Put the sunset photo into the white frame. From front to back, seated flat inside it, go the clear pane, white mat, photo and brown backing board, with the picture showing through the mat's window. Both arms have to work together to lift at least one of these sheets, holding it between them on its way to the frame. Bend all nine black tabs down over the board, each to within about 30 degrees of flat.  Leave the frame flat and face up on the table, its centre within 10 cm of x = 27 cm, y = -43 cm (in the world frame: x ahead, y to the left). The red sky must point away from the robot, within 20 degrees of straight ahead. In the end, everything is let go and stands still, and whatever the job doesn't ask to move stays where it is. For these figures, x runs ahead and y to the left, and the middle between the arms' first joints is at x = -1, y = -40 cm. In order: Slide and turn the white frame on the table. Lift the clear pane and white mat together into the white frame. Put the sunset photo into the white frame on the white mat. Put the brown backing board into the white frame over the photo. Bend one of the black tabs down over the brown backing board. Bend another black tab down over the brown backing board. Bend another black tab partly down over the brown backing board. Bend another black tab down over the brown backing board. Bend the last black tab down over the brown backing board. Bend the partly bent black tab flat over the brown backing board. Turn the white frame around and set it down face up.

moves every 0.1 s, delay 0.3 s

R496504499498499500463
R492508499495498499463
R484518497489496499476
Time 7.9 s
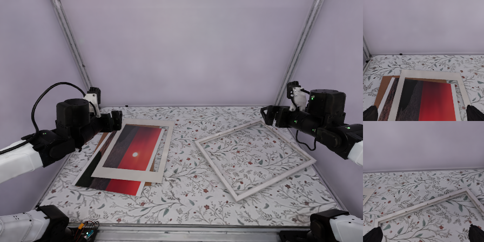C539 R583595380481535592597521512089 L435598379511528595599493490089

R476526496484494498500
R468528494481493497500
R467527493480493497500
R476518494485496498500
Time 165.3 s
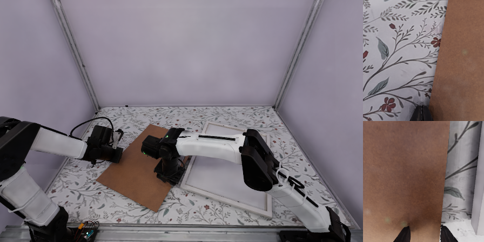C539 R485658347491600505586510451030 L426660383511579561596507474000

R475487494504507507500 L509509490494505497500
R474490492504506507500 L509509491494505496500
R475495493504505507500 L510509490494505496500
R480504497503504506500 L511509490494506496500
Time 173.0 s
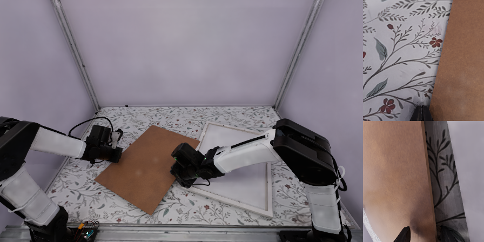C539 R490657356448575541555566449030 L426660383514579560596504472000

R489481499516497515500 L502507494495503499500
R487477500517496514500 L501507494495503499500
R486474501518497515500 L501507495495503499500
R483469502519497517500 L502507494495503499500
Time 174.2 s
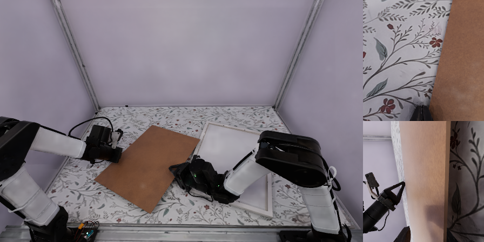C539 R488652358428537559527593475030 L426660383514579560596504472000

R489471499507498509500 L502507495495503499500
R488471499507498509500 L501507494495503499500
R489472499506498509500 L502507494495503499500
R489474499505498508500 L502507494495503499500
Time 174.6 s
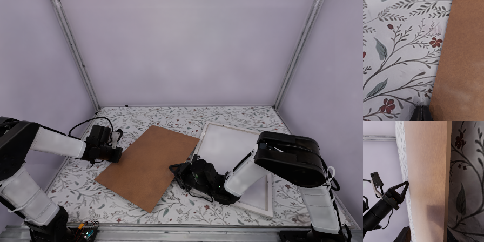C539 R488651358427534560525594477030 L426660383514579560596504472000

R492481500503498505500 L502507494495503499500
R494488500502499503500 L502507494495503499500
R496492500 L502507494495503499500
R498495499 L502507494495503499500
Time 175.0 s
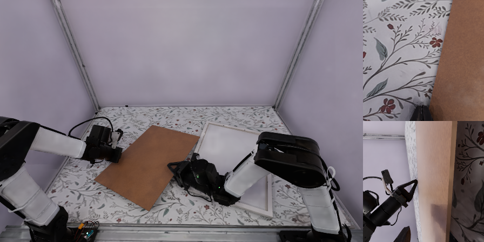C539 R487646358425527560520596482030 L426660383514579560596504472000

L502507494495503499500
L502507494495503499500
L502507494495503499500
R500500499499499499470 L500505496495503499500
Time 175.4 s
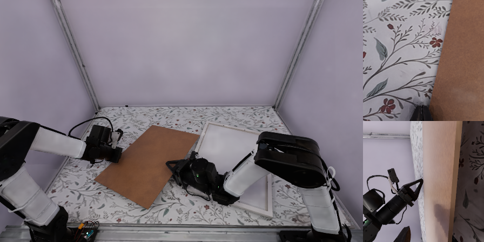C539 R486644358424524561518597483030 L426660383514579560596504472000

R500500499499499499470 L498503497496502499500
R500500500499500499484 L494497500497502499500
L490492502498501500500
L488487505
L485482508500501502500
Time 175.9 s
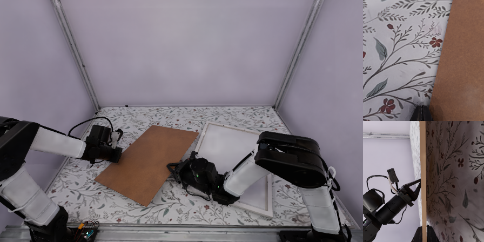C539 R486644358424525560518597483002 L426660383514579560596504472000

R500500500 L485481512500506502500
L486480516501510503500
R501496500 L489480519500516503500
R501493500 L492480522501521503500
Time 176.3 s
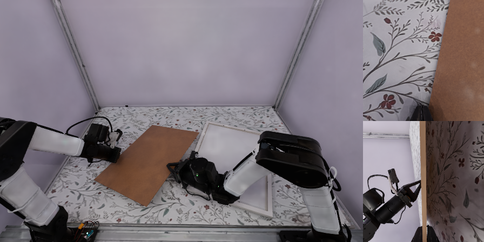C539 R486644358424525560518597483002 L425660382517582555595501469000

R501488500500499500498 L495480526501524502500
R500484500 L496481527502526502500
R500480501 L496481527503527502500
R500476502501498502498 L496481527504528501500
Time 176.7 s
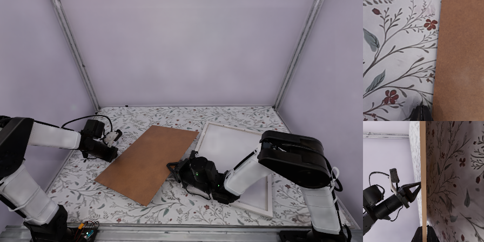C539 R486643358425527560520596482002 L422660380526588540588495454000

R499472503502498503498 L496481528506528499500
R498468504502498504498 L497481529508528496500
R498470505503499505498 L497481530510527493500
R498471506503500505498 L497481531512527491500
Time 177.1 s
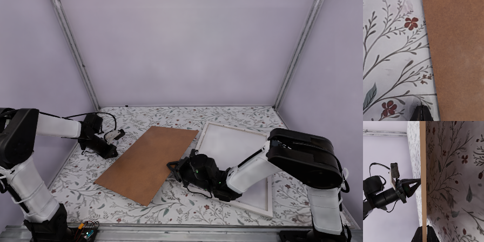C539 R486640356424530557523595481002 L421659382535591524575488434000

R498476507503501505498 L497481532514527489500
R499480508503501505498 L497481533515527488500
R498482508504501505498 L497482533517526487500
R498482508504501506498 L497482533518526486500
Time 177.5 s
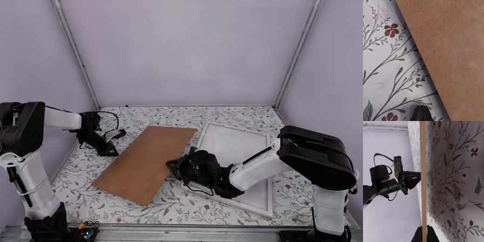C539 R485636355422531555524595480002 L421659383548587510556478420000

R498481509504502506498 L497482532521523484500
R499481509504502506498 L496482532523521483500
R498481509504502506498 L496482532525518481500
R499483507503502506498 L495482533527516480500
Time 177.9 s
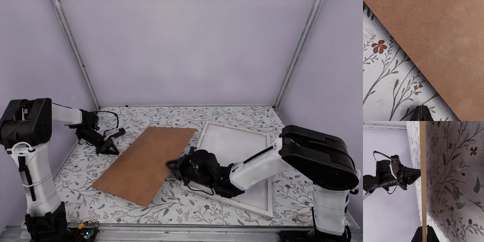C539 R485637355422532554525595480002 L421660385561579499535472411000

R498485504503501506498 L495482534528514479500
R499489502502501504498 L494482534529513479500
R499494501 L494483533528511483500
L493483531526508486500
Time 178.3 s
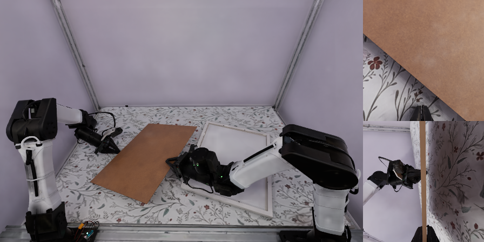C539 R485634356422529556522596482002 L421660387575566493515473405000

L492483527523505492500
R501503500 L491483526521502496500
R501503500 L490484525519500498500
R501503500 L489484526518499499500
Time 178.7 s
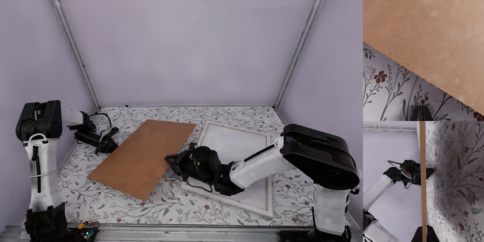C539 R485631357421525557519597483002 L422661390585552491502480402000

R501503500 L489485526517499499500
R501503500 L489485526516498500500
R501503499 L490487524514498500500
R500503499 L493490518511499500500
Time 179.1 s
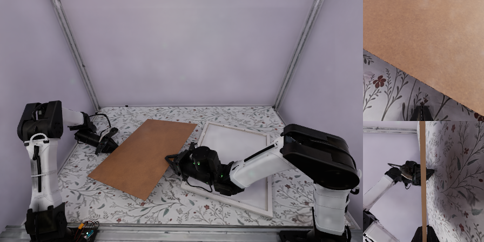C539 R485631357422525557519597484002 L422660390586550491499485401000

R500503499 L497492512508500501500
R501503500 L499494507505500501500
R501503500 L500496503
R501503500 L501497501
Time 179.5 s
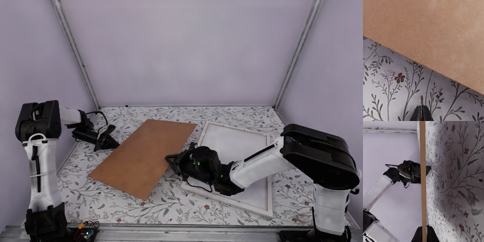C539 R485631357422525557519597484002 L420658396587550498500495400000

R500502499 L501496500
L501496499
L501498498
L501500498
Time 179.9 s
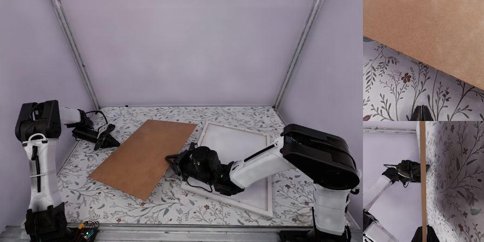C539 R485632357422525557519597483002 L420658397587550499500498400000

L501502497
L501503497
L500503497
L500503497
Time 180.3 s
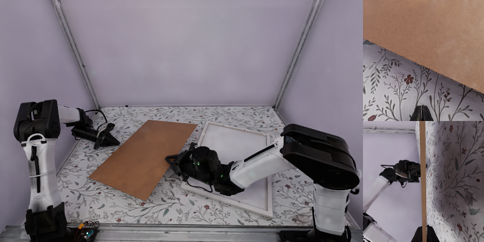C539 R485632357422526557520597483002 L420657397586550500500499400000

L509506493
L519509488
L523506486
L525499491
L521493497503500500500
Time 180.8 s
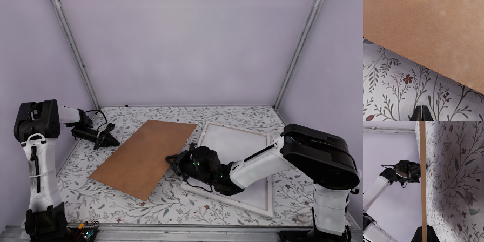C539 R485632357422526557520597483002 L421658395586550499501496400000

L517492500503499499500
R501500500 L515494500
R503499500 L514496500
R508497500 L518494498
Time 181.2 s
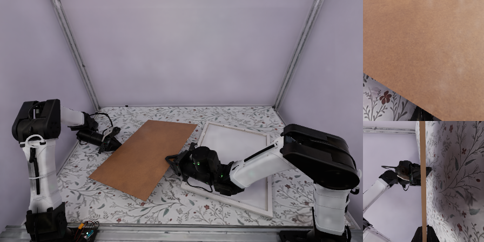C539 R485632357422526557520597483002 L427658391586551498500495400000

R513495500 L524491498
R522493499500498500498 L531488497
R529494499 L535485497500501498500
R533497499499497498498 L537484497
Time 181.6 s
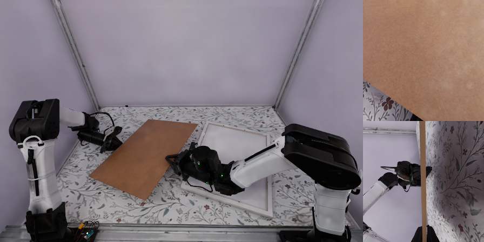C539 R486630357422525558519597483002 L430657392585552501503497400000

R533498498499496498498 L537484498500499497500
R532500497499496497498 L536484500500498497500
R532502496499495496498 L535485501500498497500
R534505496499495495498 L537486503500498498500
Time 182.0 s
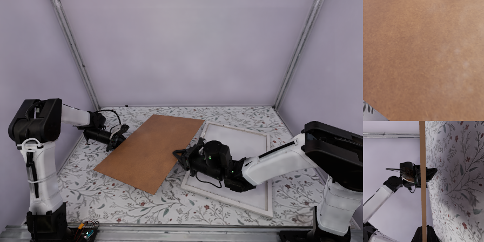C539 R495624359422522558516597484002 L439653391585552500502498400000

R536508496499495495498 L538487504501498498500
R541513495499494495498 L542492504501497498500
R543516495499494494498 L545495504501497499500
R531518494498494494498 L533498506502497500500
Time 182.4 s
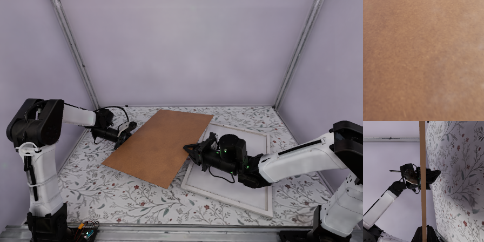C539 R506619360421521558515598485002 L450649390586551500503496400000

R531519494498494494498 L533499508503496500500
R533521494498494495498 L535500508503496500500
R531522494498495495498 L531502507503496501500
R535521494498495495498 L536501508504496501500
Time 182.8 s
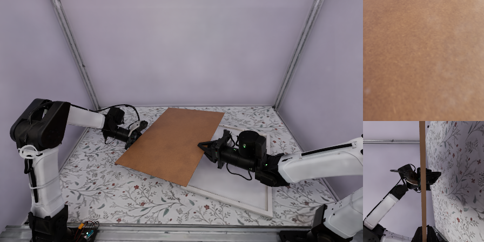C539 R517617361421521557515598485002 L461648389587550500503494400000

R535521493498494495498 L538502509504496501500
R530523492497493495498 L532503509504496501500
R533524491496493495498 L536505509504496501500
R533525491496492494498 L538507511503495500500
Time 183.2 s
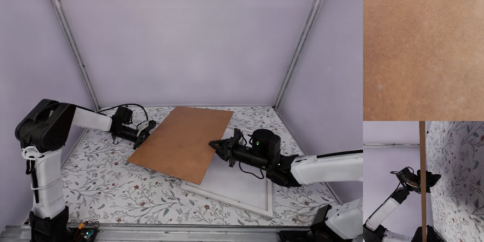C539 R527617362421520557515598486002 L470648388587550501505494400000

R528525490495492494498 L534508512503495500500
R531526489495492495498 L539508513503496500500
R532526487495491495498 L541506516504495500500
R526525486495490496498 L536503518506495500500
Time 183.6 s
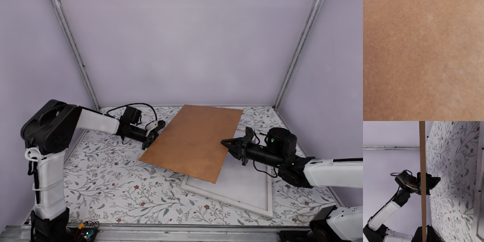C539 R541617364421520558516598488002 L482648386587550501505493400000

R529523487494490496498 L539503517506495500500
R529523486494489497498 L540504517505494500500
R523524484493489497498 L536504518505494500500
R527524484493489498498 L540504516505494499500
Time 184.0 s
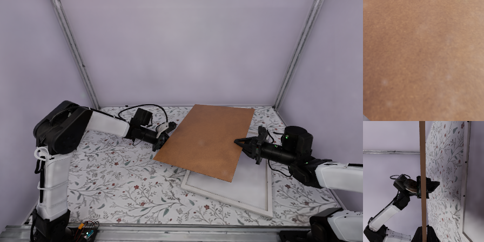C539 R553618365422520559517598489002 L492649385586551502506493400000

R528524483492488498498 L541505516505494499500
R522523481492487499498 L536503517505494499500
R524520484492488500498 L538503516506495499500
R522514485494487501498 L538503516505494499500
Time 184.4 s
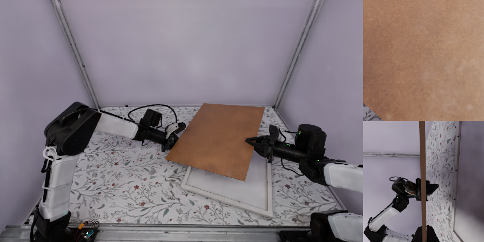C539 R564619366421522557520597489002 L502649386586551503508493401000

R517511485494487502498 L535502517506494499500
R512513485493488504498 L531503515505495499500
R502515481491488505498 L515504516505495499500
R495514479490487507498 L503503519505496499500
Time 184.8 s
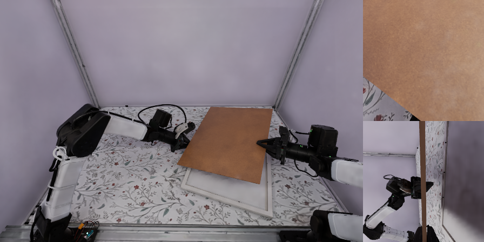C539 R576621367423526558524597489002 L512650386586551505509493401000

R497512478490489507498 L490502521505496499500
R501509479491490508498 L481502523505497499500
R504508479491491508498 L469495524505501499500
R504507479491490509498 L460489521505506499500
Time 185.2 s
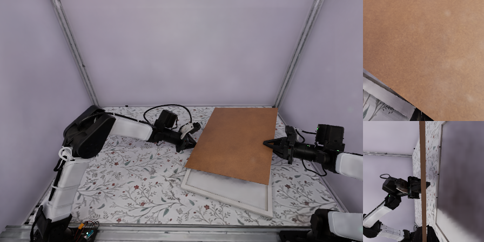C539 R579622365422528555527596490002 L515650386586551505510493401000

R498507478491490511498 L467486514506508499500
R493506478491490512498 L470475507506512499500
R489505478491490513498 L473467502507516498500
R489502480492491514498 L469461503507519498500
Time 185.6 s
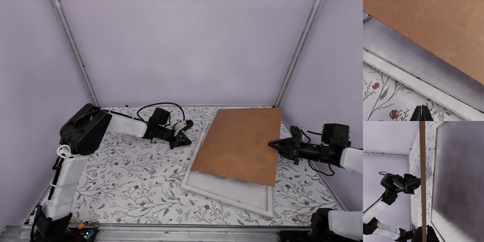C539 R584623365423531556531595489002 L506651392585552505511491401000

R489500482492491515498 L477464505508516497500
R488499483492492515498 L474466505507515497500
R488498485492492515498 L476472500505515498500
R487498485492493515498 L477473499505515498500
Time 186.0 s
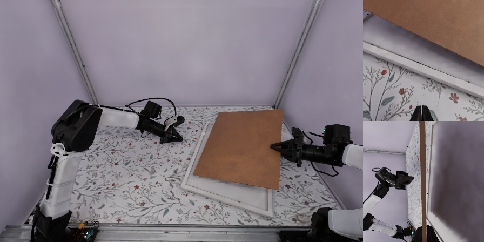C539 R586624363423533554533594489002 L495644394585552494499492400000

R487498486492493516498 L479476501505514498500
R487498486492493516498 L480487500503512499500
R488498486493494515498 L486497498501510500500
R489495487495495513498 L489505497499509500500
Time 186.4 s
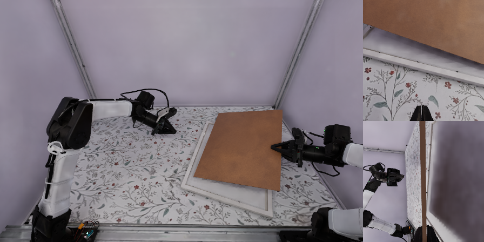C539 R586625363422534553533594489002 L488634396585551487487496401000

R491492489497496510498 L491509498499507500500
R493493491498496509498 L491508501499506500500
R494495493499497506498 L490505504500506499500
R497497496500498504498 L491502505501506499500
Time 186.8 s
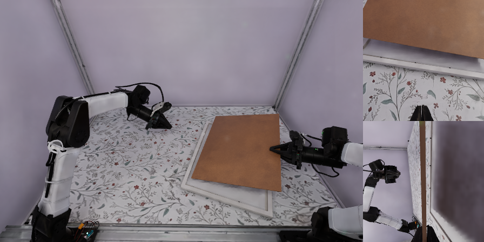C539 R584625361418530549526595485002 L484630395584551481480497402000

R498498499 L491503505501506499500
L493506503500504499500
L496507502500503499500
R501502500 L498509503
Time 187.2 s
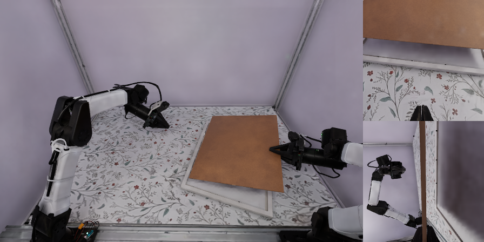C539 R583623359415526547521597485002 L481628396583551478476497403000

R501502500 L499509504
R501502500 L500509505
R500502500 L500509505
R500502500 L500508505
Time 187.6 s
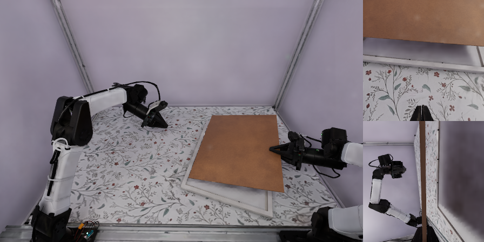C539 R583623359415526546521597485002 L480628395583551476475496403000

R500502500 L500505504
R500502500 L500500503
R500502500 L500497502
L501497501
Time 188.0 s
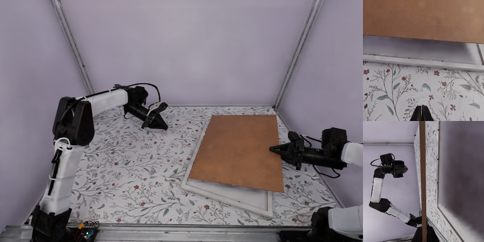C539 R583623359415526546521597485002 L480630396583550475473496404000

hold
hold
hold
R501505502
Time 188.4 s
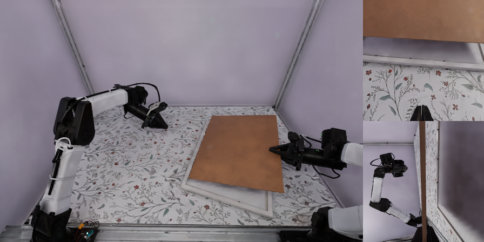C539 R583624359415526546521597485002 L480630396583550475473497404000

R502509503
R502517505501501499498
R503522506502501499498
R503525507503500499498
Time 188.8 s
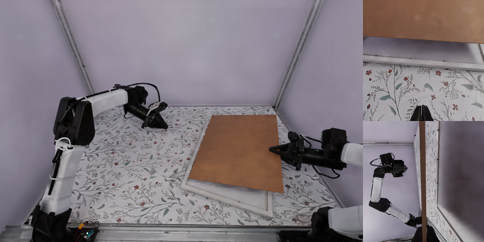C539 R583624359415525547521597486002 L480630396583550475473497404000

R504524510505500498498
R504521510506500498498
R503518508506500497498
R503513507506500498498
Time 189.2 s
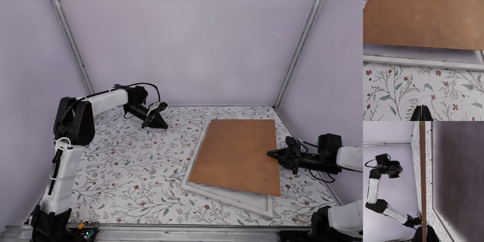C539 R583632360415526546520597484002 L480630396583550475473497404000

R503509506505500498498
R502507504504500498498
R501505503503500499498
R500503502
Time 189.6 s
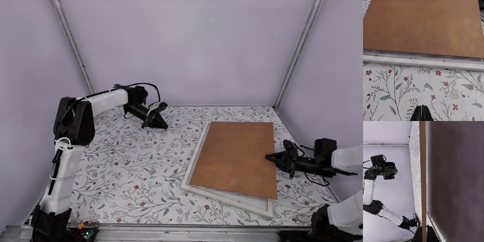C539 R584638361416525547521597487002 L480630396583550475473497404000

R500502501
R500500499
R499500497
R499500495
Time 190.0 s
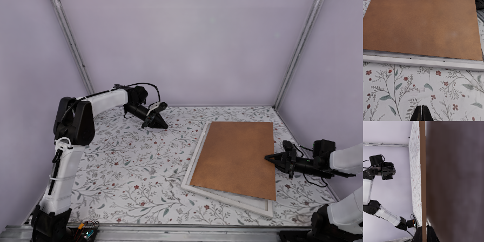C539 R584639362416525548522597489002 L480630396583550475473497404000

R498499494
R498497494
R497496494
R497497494
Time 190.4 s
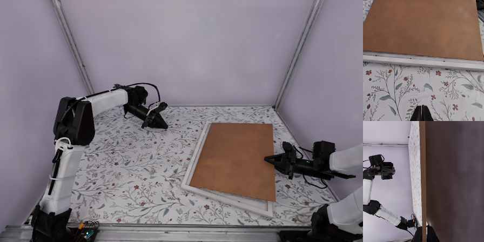C539 R583640361416525547521597487002 L480630396583550475473497404000

R497498494
R498500496500499500498
R499501498
R499502500499499500498
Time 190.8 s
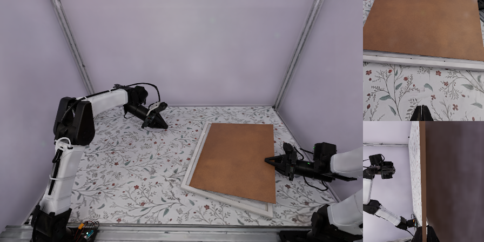C539 R583640359416525548521597488002 L480630396583550475473497404000

R498503500498499500498
R496503502
R494502503
R492501505
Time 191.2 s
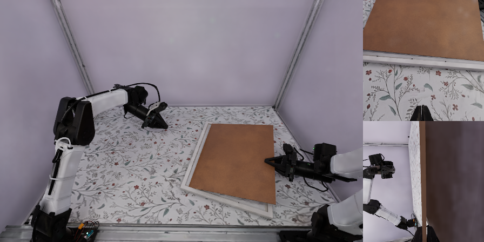C539 R583640359416525548521597487002 L480630396583550475473497404000

R491502505
R493503504
R495503505
R497503505
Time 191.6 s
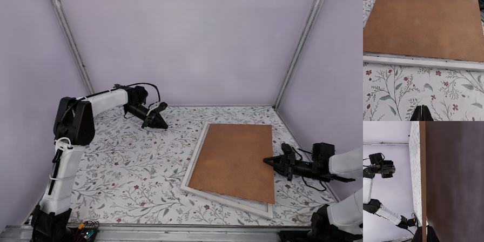C539 R582640359415524547521597488002 L480630397583550475473497404000

R498503505
R499504504
R500504504499502498498
R500504504499502498498
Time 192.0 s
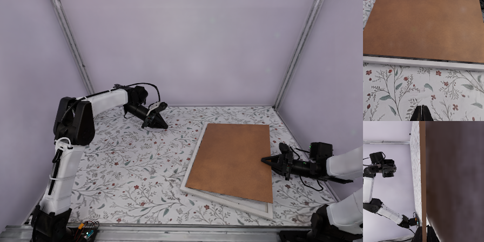C539 R580640360414523546519597487002 L480630397583550475473497404000

R500504504499502497498
R501504503499501497498
R501503503
R501502502
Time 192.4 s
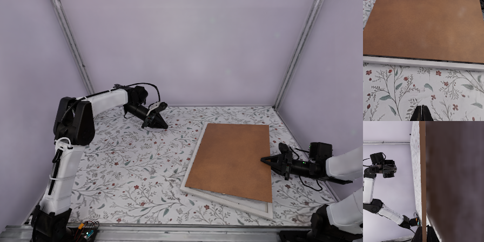C539 R579640360415523547519597486002 L480630397583550475473497404000

hold
hold
hold
hold
